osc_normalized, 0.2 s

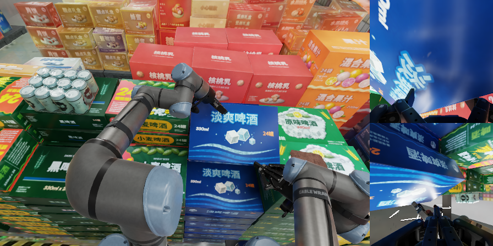R 272 -258 1231, 75 64 -19, -65 76 -2, 0. L 571 -155 1250, 21 -63 -74, 91 40 -8, 88. Camera -88 29 1857, 67 -1 -74, 1 -100 2

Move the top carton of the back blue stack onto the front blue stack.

[0.005, 0.009, -0.048, -0.023, 0.038, -0.019, 0.99, 0.000, 0.000, 0.000, 0.000, 0.000, 0.000, -0.99]
